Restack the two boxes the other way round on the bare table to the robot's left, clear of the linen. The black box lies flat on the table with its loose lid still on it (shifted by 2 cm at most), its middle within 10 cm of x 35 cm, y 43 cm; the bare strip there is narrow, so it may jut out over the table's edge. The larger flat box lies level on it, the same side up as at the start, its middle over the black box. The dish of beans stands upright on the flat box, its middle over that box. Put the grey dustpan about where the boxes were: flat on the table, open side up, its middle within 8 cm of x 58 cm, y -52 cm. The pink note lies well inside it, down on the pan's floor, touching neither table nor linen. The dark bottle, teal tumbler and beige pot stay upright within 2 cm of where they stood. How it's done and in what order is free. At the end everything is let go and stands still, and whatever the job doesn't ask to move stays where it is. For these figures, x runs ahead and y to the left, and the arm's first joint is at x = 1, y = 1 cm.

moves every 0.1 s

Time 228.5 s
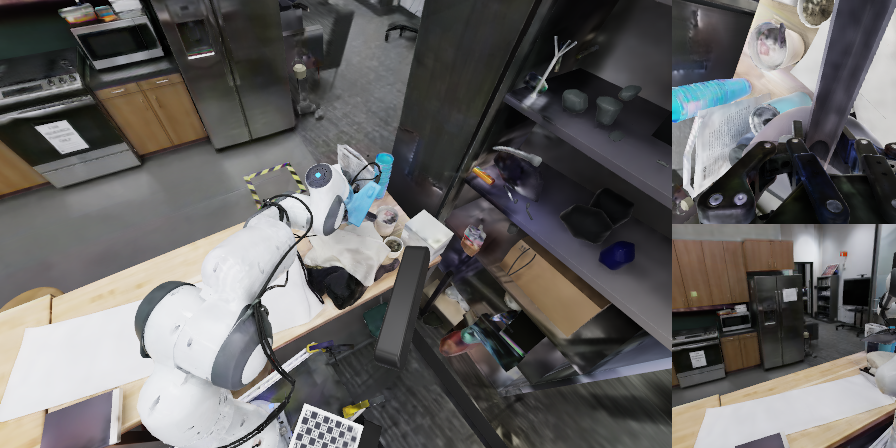C555 R514701409529587540451549428030e450615281

R470506512
R466508517
R472507515
R471507519
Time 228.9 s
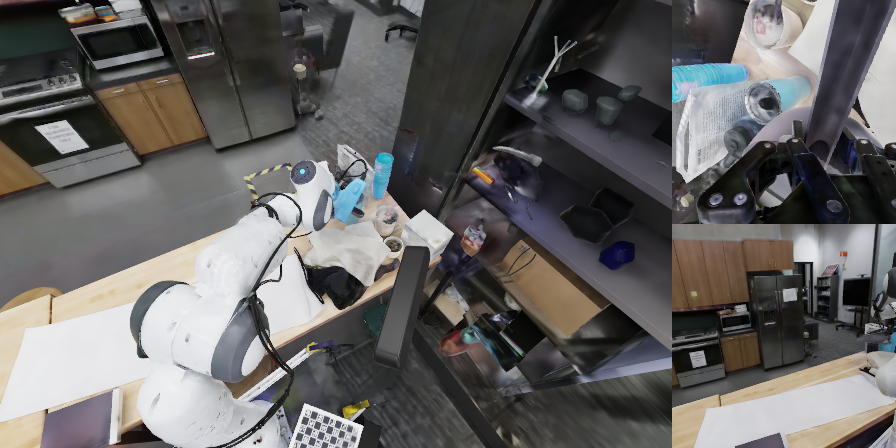C555 R504702414529587540451550428030e448615282

R472506522
R469506525
R475506520
R473507520
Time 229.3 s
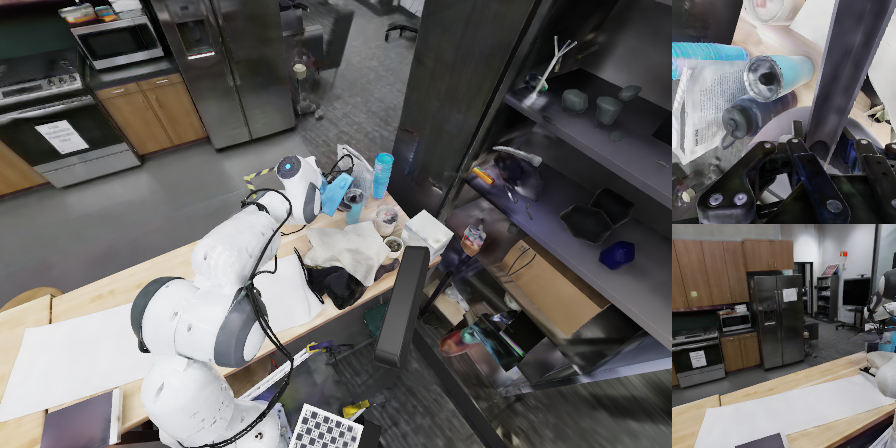C555 R495703421529586542451550429030e447617286

R473508521
R469509524
R476507519
R477513520
